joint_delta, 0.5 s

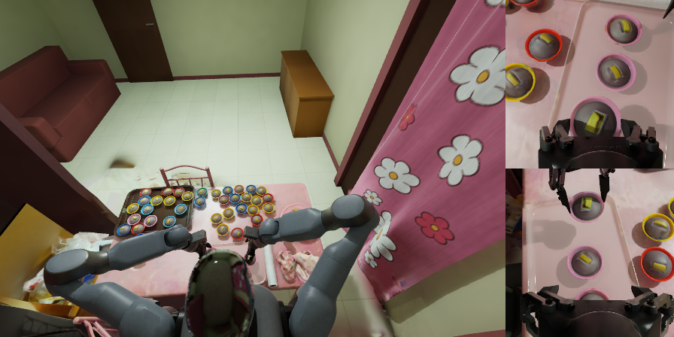R joints 64 55 -113 124 91 -23 -5, 335 -24 116, 7 41 -91, 99 -16 0, 103. L joints -49 -26 101 -122 -58 41 24, 348 147 77, 8 -33 -94, -98 -22 -1, 72. Camera -81 -64 1206, 67 -2 -74, -5 -100 -2

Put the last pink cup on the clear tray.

R500500500500500500500501 L528459578507485428412517
